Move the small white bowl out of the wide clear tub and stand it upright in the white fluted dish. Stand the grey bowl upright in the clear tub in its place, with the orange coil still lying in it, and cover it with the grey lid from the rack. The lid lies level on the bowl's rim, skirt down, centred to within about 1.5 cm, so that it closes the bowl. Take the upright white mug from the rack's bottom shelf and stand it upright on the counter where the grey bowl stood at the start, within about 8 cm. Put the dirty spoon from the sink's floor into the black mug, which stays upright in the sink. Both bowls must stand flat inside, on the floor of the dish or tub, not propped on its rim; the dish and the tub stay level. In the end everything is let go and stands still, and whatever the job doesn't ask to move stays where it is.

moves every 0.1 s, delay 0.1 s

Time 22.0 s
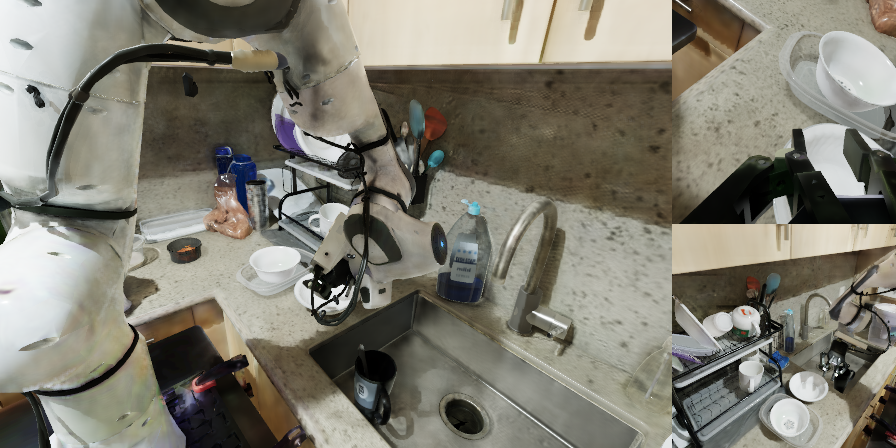C524 R482607419437561548530462587035e464474342

R446492545500494466500
R454492540500494470500
R466493532501496476500
R475494527501498481500
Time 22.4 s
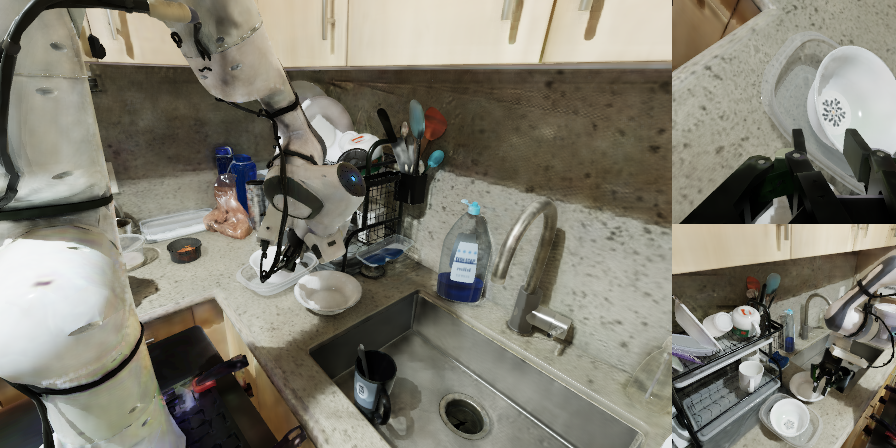C524 R465605433457579543509456590035e445468342

R487496518501500489500
R495498511501502494500
R501499507502502498500
R502499506502503500500
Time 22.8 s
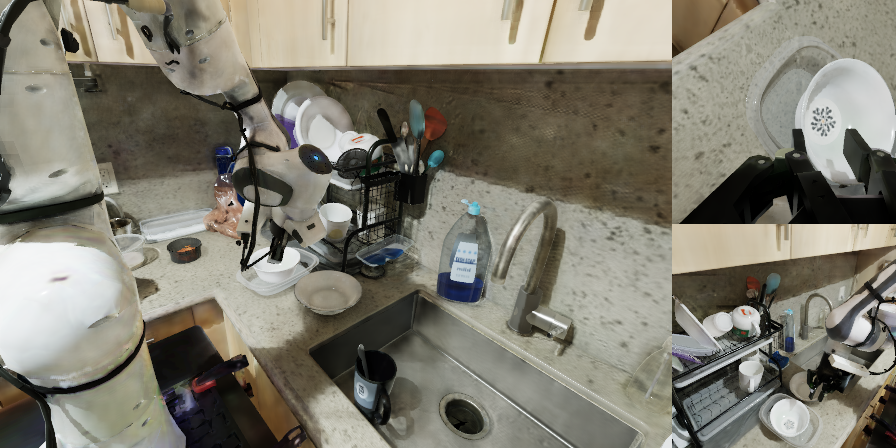C524 R462605435464583542503456590035e440467341

R501498506
R501498506
R501498506
R500499505
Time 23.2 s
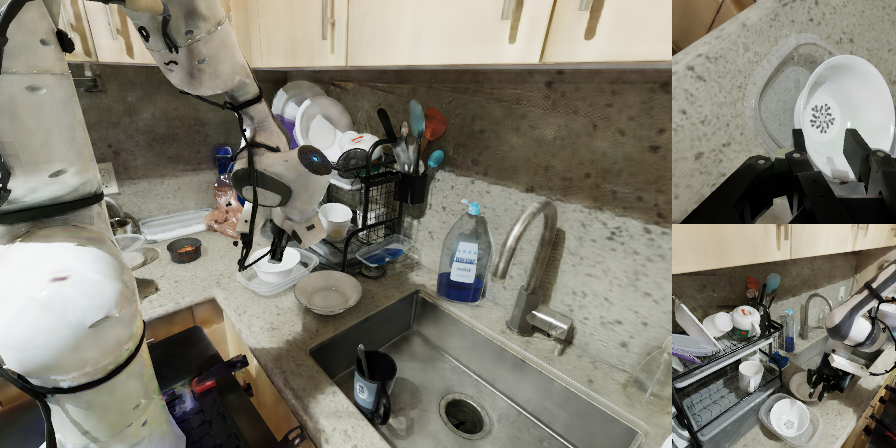C524 R462605436465583544505455589035e440467341

R500499504
R501499504
R501499503
R502500502
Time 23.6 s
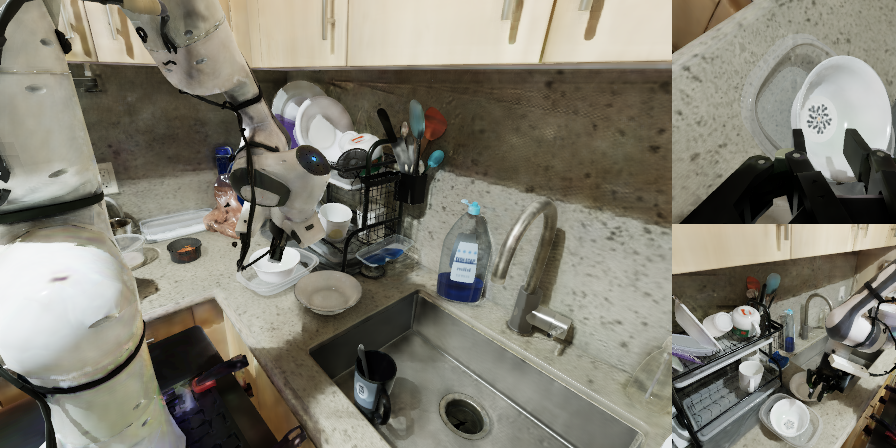C524 R462604437465583544505454589035e440467341

hold
hold
hold
hold
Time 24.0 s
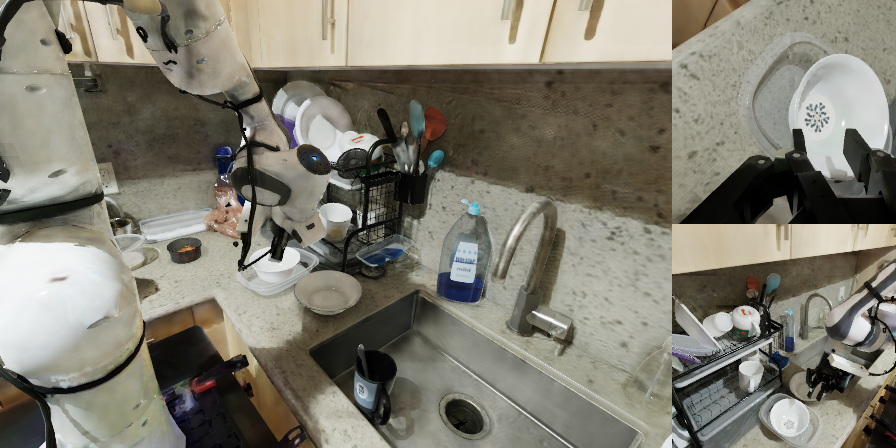C524 R462604437465583545505454589035e440467342

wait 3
R497512503
R495523506
R493538510
R491549513
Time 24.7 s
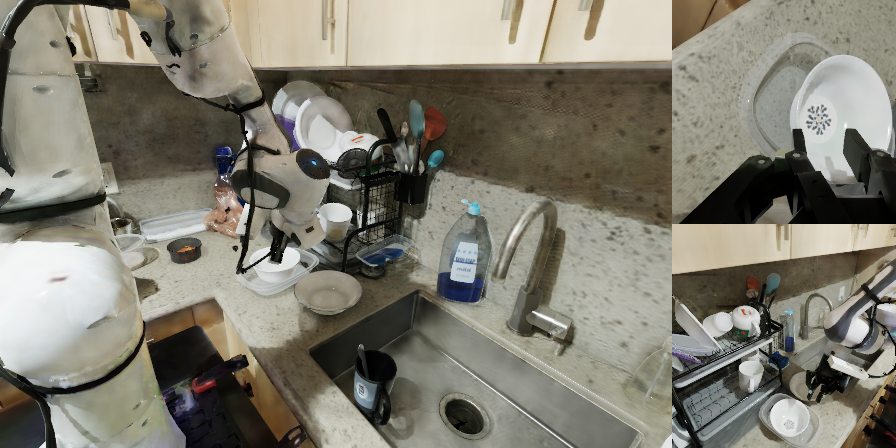C524 R461610438465582545505453588035e445469346

R490549515
R489545517
R491536516
R493528516
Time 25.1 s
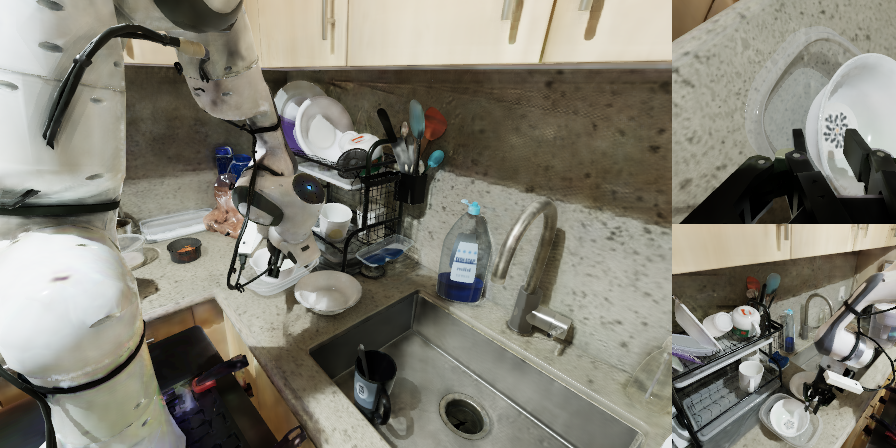C524 R457622441464582545506454589035e453474355

R496517511
R498510507
R500504504
R500501502
